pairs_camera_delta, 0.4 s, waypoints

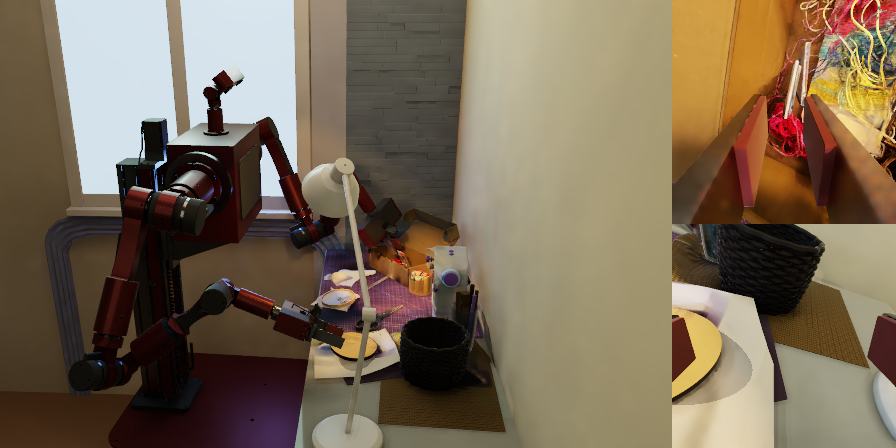R 4 262 1464, 93 37 1, 0 4 -100, 92. L 195 79 2054, 53 77 36, -60 64 -48, 19. Camera 852, 0 -94 -34

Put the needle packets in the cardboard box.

L: position x=-3 y=-25 z=-20 rotation rx=-0.1 ry=-0.2 rz=+0.2 grip=-1
